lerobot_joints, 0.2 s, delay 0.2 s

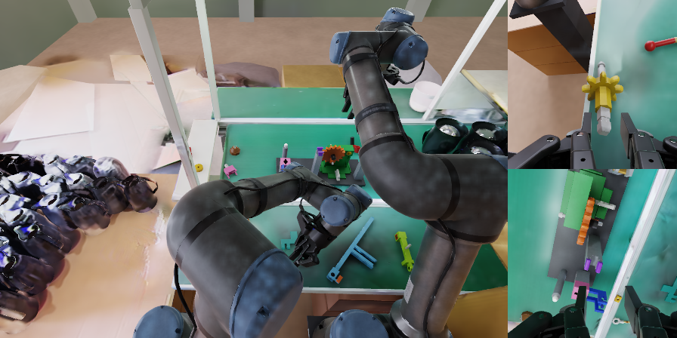R joints -89 -116 -54 -103 100 74, 657 -312 358, -5 18 -98, -96 -27 0, 36. L joints -135 -114 -99 -98 99 -138, 224 -116 82, -34 56 -75, 93 10 -35, 28. Camera -85 -1 914, 65 2 -76, 3 -100 -1
{"right_j1.pos": -89.4, "right_j2.pos": -115.8, "right_j3.pos": -54.0, "right_j4.pos": -103.1, "right_j5.pos": 100.5, "right_j6.pos": 73.9, "right_grip.pos": 41, "left_j1.pos": -134.6, "left_j2.pos": -113.7, "left_j3.pos": -99.3, "left_j4.pos": -97.7, "left_j5.pos": 99.0, "left_j6.pos": -138.0, "left_grip.pos": 32}

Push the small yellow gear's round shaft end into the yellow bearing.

{"right_j1.pos": -89.4, "right_j2.pos": -115.8, "right_j3.pos": -54.0, "right_j4.pos": -103.1, "right_j5.pos": 100.5, "right_j6.pos": 73.9, "right_grip.pos": 41, "left_j1.pos": -134.3, "left_j2.pos": -113.4, "left_j3.pos": -102.4, "left_j4.pos": -95.0, "left_j5.pos": 99.2, "left_j6.pos": -137.8, "left_grip.pos": 48}
